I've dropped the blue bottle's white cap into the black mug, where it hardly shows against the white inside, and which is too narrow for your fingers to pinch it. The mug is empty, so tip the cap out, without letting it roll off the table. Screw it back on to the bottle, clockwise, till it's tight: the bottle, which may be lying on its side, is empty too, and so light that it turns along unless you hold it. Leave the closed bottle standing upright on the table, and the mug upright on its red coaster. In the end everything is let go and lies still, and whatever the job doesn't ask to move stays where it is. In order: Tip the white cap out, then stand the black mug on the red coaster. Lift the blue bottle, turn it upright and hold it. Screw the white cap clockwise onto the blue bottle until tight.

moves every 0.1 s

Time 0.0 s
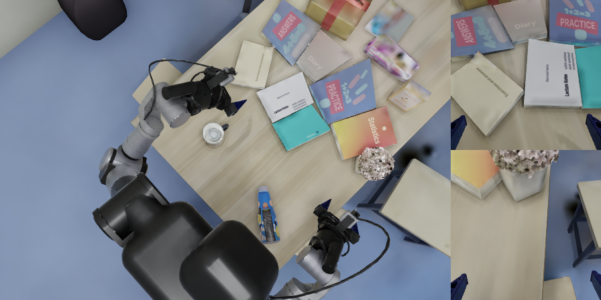C582 R606829244549562562578500438104e527788155 L514793343572558539548499412104e425781274

L497507493506498499500
L493514486511497498500
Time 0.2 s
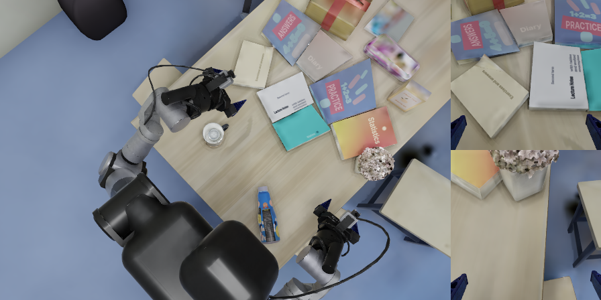C582 R606829244549562562578500438104e527788155 L513794342572554544550505413104e424782268

L486526469513496495500
L479531462516495492500
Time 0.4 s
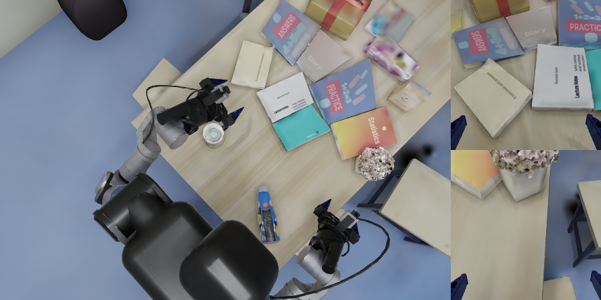C582 R606829244549562562578500438104e527788155 L510799336573544552553513416104e420784252

L473537456510494491500e464478413
L469538456505494491500e459465439
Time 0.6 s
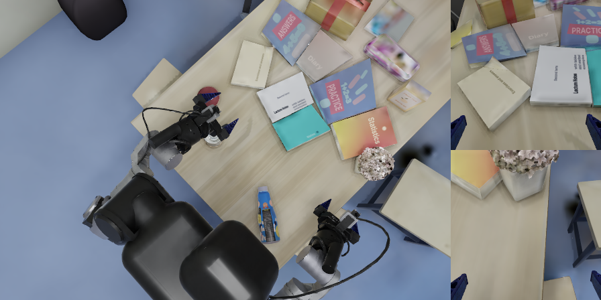C582 R606829244549562562578500438104e527788155 L505805327573534559558515420104e413779235

L467541454501495493500
L464544455497493494500
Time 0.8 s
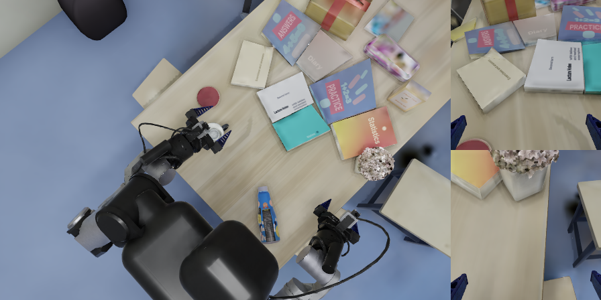C582 R606829244549562562578500438104e527788155 L498812318573529562562512422104e406771227

L464543458497494494500
L464544459497494494500
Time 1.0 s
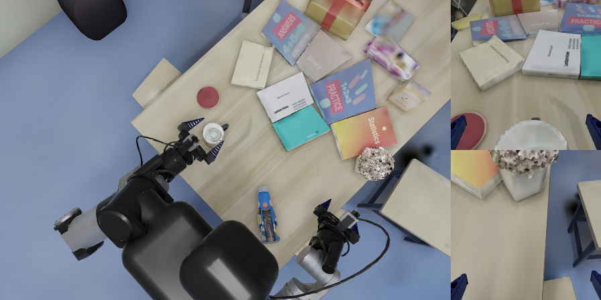C582 R606829244549562562578500438104e527788155 L491820311571525566566508426104e399765228

L462545460498496494500
L461545460499499493500
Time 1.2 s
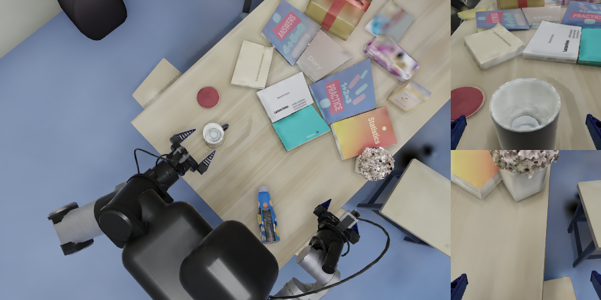C582 R606829244549562562578500438104e527788155 L483828303570521568569503428104e396763231

L469536470500501494500
L478527479501502495500
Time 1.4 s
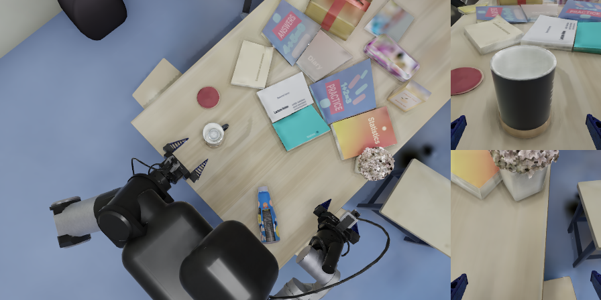C582 R606829244549562562578500438104e527788155 L477835297572517568569500427104e395764235

L489514491501501497500
L496507496
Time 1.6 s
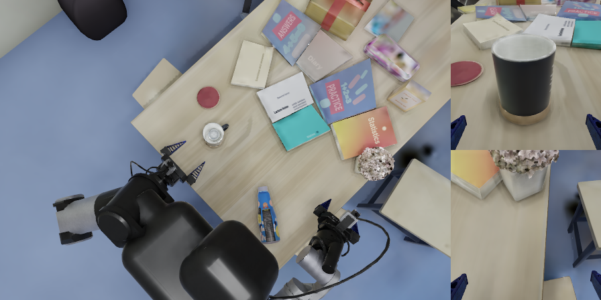C582 R606829244549562562578500438104e527788155 L476837296572516567568500427104e396765236

hold
hold
L509503508
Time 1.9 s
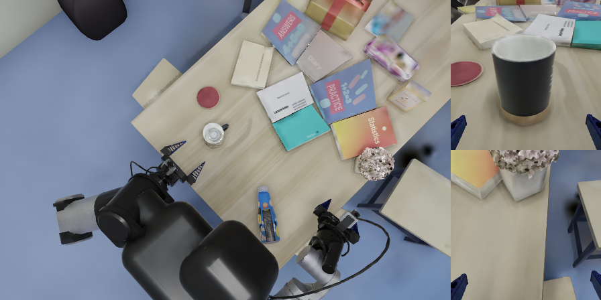C582 R606829244549562562578500438104e527788155 L476837296572516567568500427104e397766237

L519505518
L528507529
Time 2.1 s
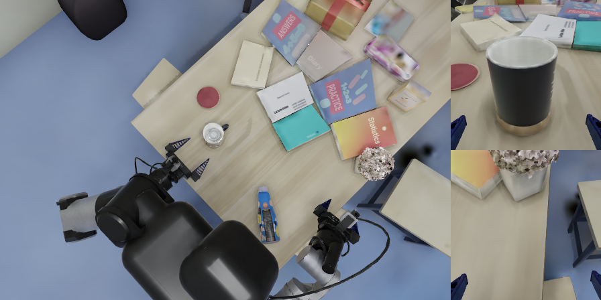C582 R606829244549562562578500438104e527788155 L481839300573516567568499427104e399768239

L532509533
L532508532
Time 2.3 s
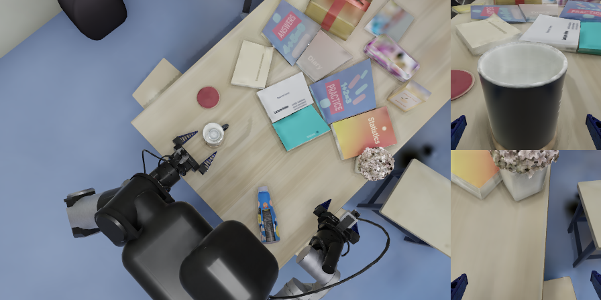C582 R606829244549562562578500438104e527788155 L488841307573516567568499427104e403773242

L530507529
L521505520
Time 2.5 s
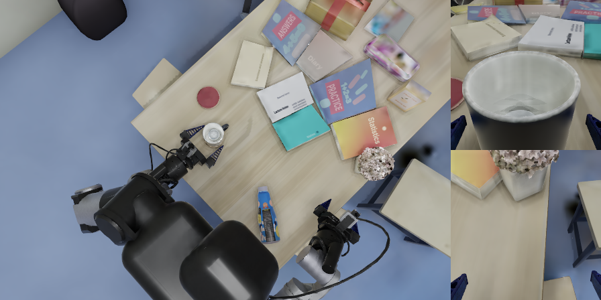C582 R606829244549562562578500438104e527788155 L493842312573516567568499427104e406776244

L513502513
L505502506
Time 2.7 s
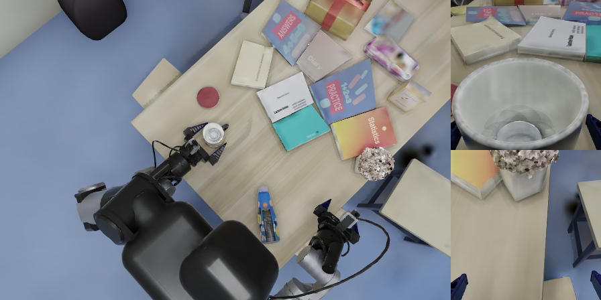C582 R606829244549562562578500438104e527788155 L495842314573516567568499427104e408777245

L501501502
hold
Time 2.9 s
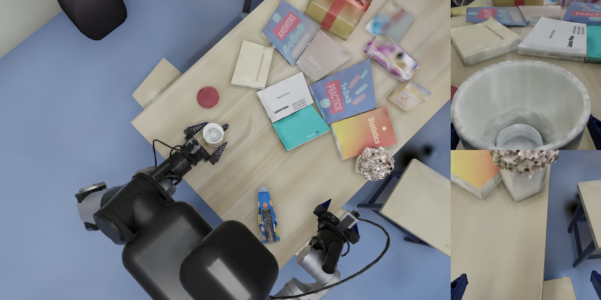C582 R606829244549562562578500438104e527788155 L496842315573516567568499427104e408778246

hold
hold
hold
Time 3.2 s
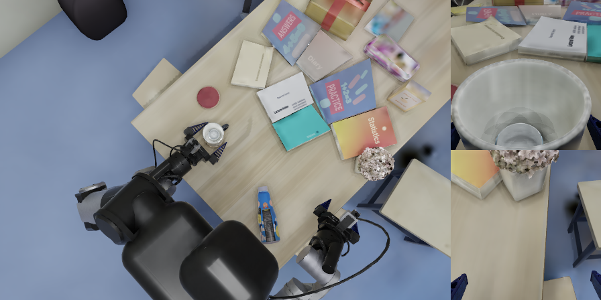C582 R606829244549562562578500438104e527788155 L495842315573516567568499427104e408778246

L500500500500500500460
L500500500500500500460
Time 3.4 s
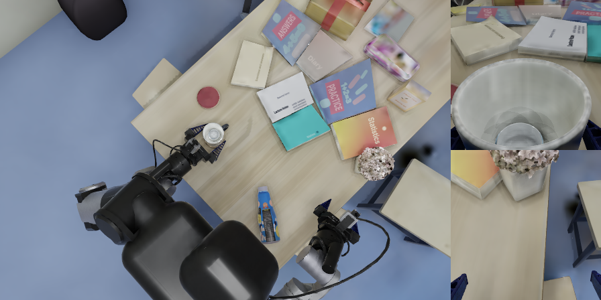C582 R606829244549562562578500438104e527788155 L495842315572516567568499427083e408778246

L500500500500500500460
L500500500500500500460
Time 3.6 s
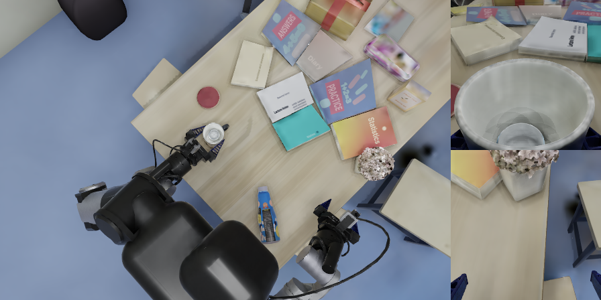C582 R606829244549562562578500438104e527788155 L495842315572516567568499427077e408778246

L500500500500500500460
L500500500500500500460
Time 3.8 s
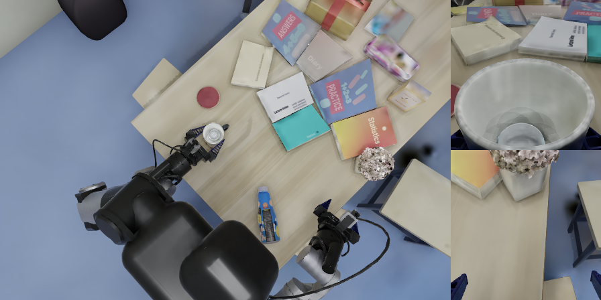C582 R606829244549562562578500438104e527788155 L495842315572516567568499427077e408777246

L501492500504501503490
L501484500508501506490
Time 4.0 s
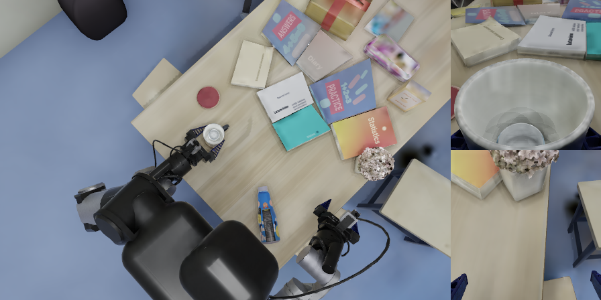C582 R606829244549562562578500438104e527788155 L495841314572516567567505426077e408777245

L506480503515506510490
L512481505520511514490
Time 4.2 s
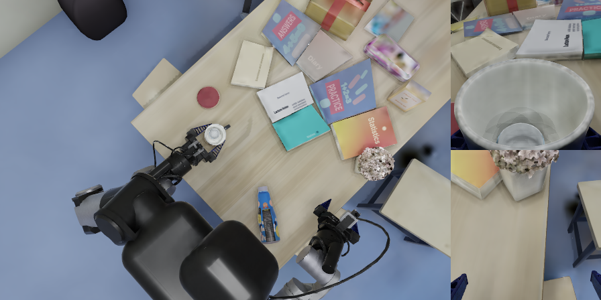C582 R606829244549562562578500438104e527788155 L497838314575516564561520424077e407776244

L516487509521516518490
L521491511519519520490
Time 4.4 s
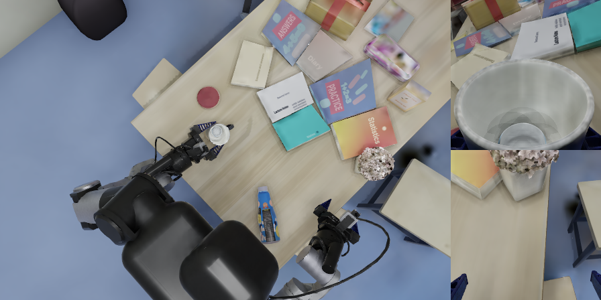C582 R606829244549562562578500438104e527788155 L500837316580519557546540421077e405775248

L523493515517521523490
L525495515516522526490
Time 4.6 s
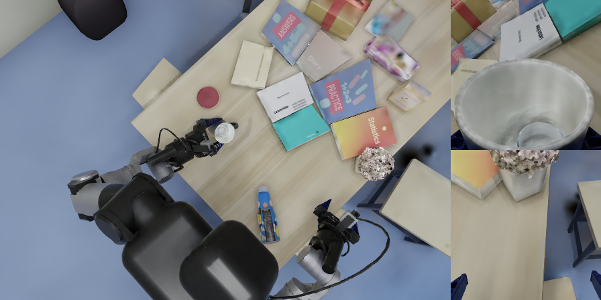C582 R606829244549562562578500438104e527788155 L504838318584530546524556420077e404773256

L524496516514521527490
L525496516512520528490
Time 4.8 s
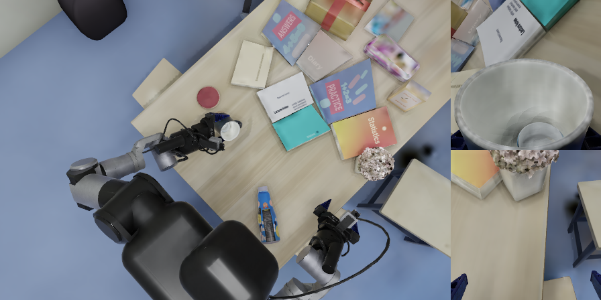C582 R606829244549562562578500438104e527788155 L508839321581545536498565424077e404771265

L524498515512517529490
L524499513513514529490
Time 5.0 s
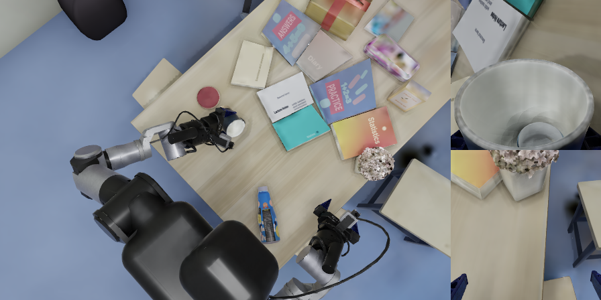C582 R606829244549562562578500438104e527788155 L512841325573561532474567431077e408771273

L521498509514509527490
L519495507516507524490e533510523
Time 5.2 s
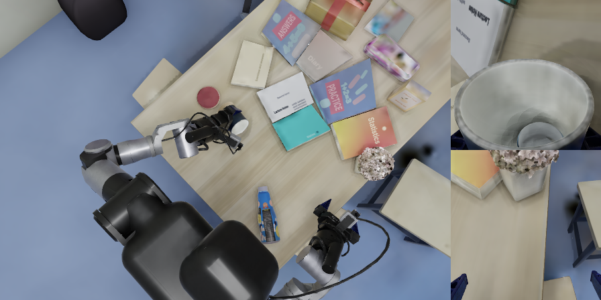C582 R606829244549562562578500438104e527788155 L515841327560572535456567440077e414773277

L516495500516504519490e529511512
L511495498518502515490
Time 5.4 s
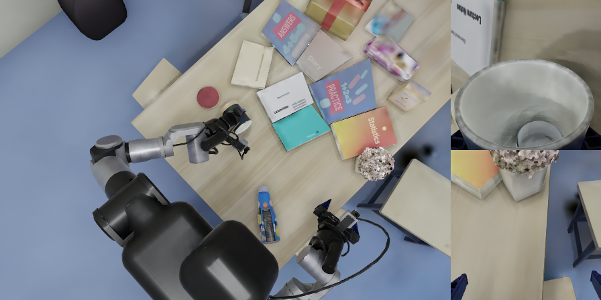C582 R606829244549562562578500438104e527788155 L516841327551574544445567450077e420776279

L509498493517501512490
L508499493517501511490
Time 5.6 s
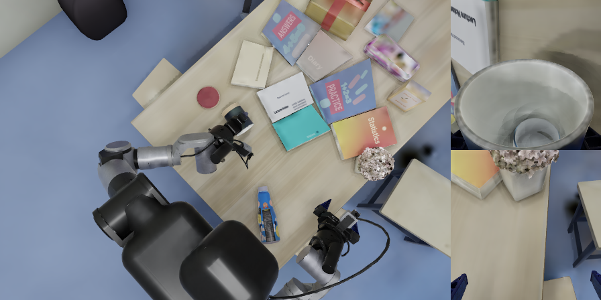C582 R606829244549562562578500438104e527788155 L518841326544573553439567459077e425780276

L507500494516501510490e521511493
L505502494515500510490e521509496
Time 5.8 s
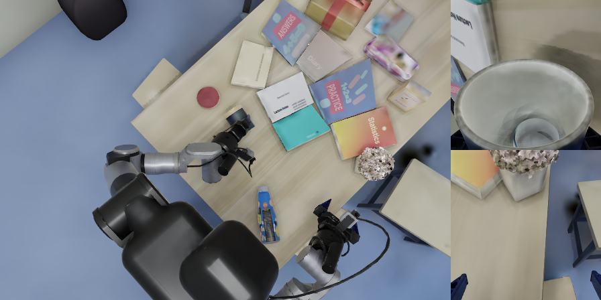C582 R606829244549562562578500438104e527788155 L518841325538569561433566466077e429782274

L505501495515500510490
L506501493514501509490
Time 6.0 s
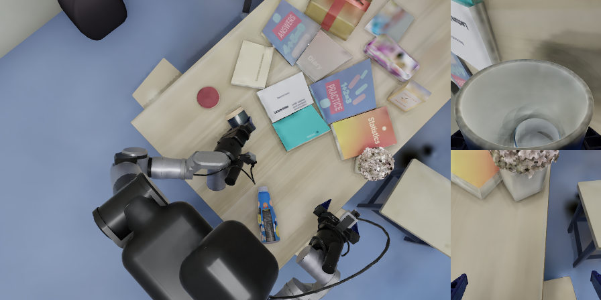C582 R606829244549562562578500438104e527788155 L519842324533565568428564474077e434784272

L505499494514501509490
L505499495514500510490
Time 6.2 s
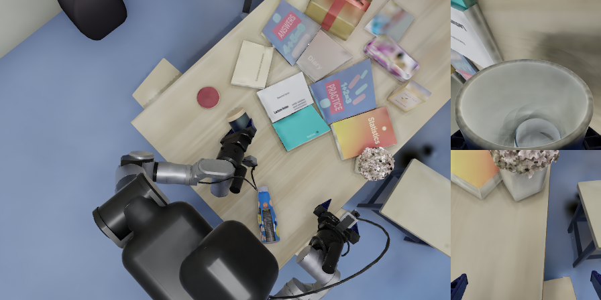C582 R606829244549562562578500438104e527788155 L520841323529560575424561480077e438786270

L506498494515500510490
L506498494515500510490
